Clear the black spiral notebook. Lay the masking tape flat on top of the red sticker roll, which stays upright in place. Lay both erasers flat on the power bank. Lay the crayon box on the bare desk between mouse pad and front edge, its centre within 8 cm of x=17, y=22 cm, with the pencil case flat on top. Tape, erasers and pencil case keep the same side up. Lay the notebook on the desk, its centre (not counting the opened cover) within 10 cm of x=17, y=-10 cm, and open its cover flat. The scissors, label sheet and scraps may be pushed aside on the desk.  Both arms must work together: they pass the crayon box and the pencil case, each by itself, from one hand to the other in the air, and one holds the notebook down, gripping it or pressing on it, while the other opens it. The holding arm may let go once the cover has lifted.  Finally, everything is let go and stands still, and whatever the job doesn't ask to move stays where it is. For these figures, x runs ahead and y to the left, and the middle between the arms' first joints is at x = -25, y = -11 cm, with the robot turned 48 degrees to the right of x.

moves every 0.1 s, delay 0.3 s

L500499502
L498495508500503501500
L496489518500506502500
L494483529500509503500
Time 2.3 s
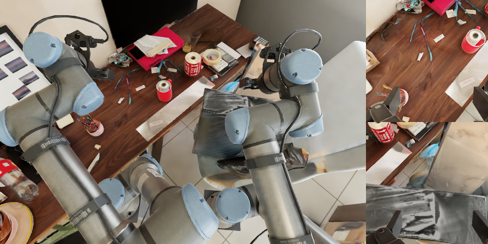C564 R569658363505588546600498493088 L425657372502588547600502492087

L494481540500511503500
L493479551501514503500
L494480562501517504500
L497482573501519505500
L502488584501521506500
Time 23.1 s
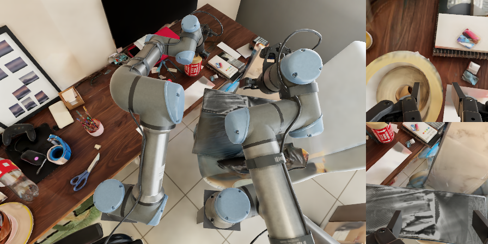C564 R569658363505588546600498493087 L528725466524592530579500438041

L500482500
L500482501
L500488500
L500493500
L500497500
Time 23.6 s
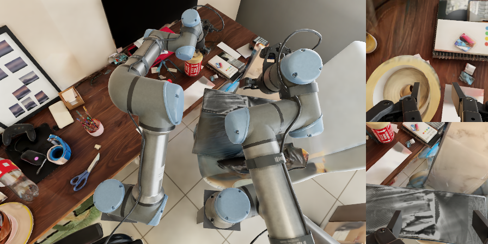C564 R569658363505588546600498493087 L528719466524592530579500438041

L500497500
L500497500
L500498500
hold
hold
hold
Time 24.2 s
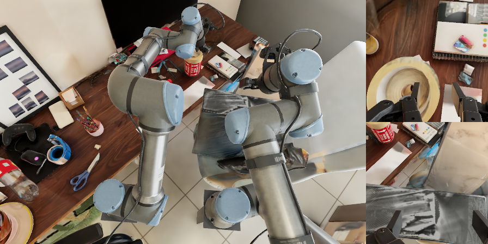C564 R569658363505588546600498493087 L528716466524592531579500438041

L502499500500498500500
L506500501499494501500
L512500501499488502500
L517501502499483503500
L521502501500479502500
L522501501501478502500
L521501500501479501500
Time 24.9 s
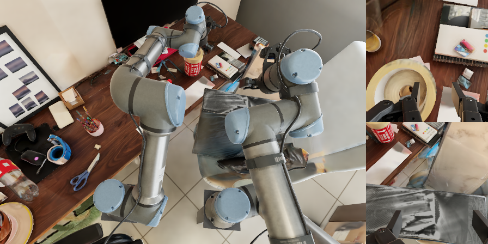C564 R569658363505588546600498493087 L531715466520593532584501446041

L517500500502483501500
L511501500501489501500
L506503499501495501500
L502503500
L501504499
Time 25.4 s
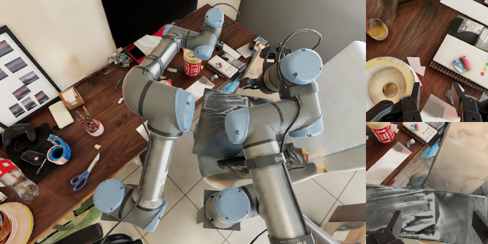C564 R569658363505588546600498493087 L540714466507592539597504474041

L500503500
L500503500
L500503500
L500503500
L500502500
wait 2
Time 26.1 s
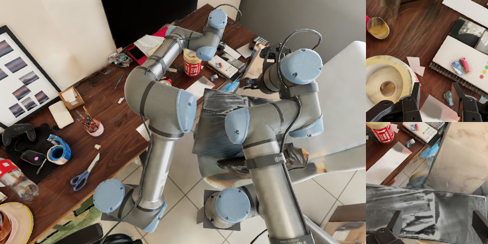C564 R569658363505588546600498493087 L541714466505592539597504477041

L502504501500498500500
L509513503501493500500
L520524506503486500500
L529533508505480500500
L534539508507477499500
L535541506509476498500
